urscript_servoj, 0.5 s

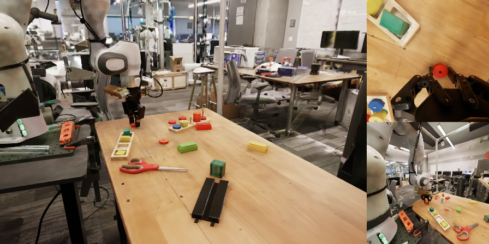R joints 13 21 3 -153 -1 174 -15, 387 113 16, 0 0 -100, -51 86 0, 36. Camera 329 -934 389, 24 91 -34, 97 -26 0
servoj([0.2189, 0.3714, 0.0553, -2.6676, -0.0159, 3.0419, -0.2551])
rq_move(142)

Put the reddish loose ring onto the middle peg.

servoj([0.1500, 0.1908, 0.0932, -2.6275, 0.0020, 2.8166, -0.3012])
rq_move(179)
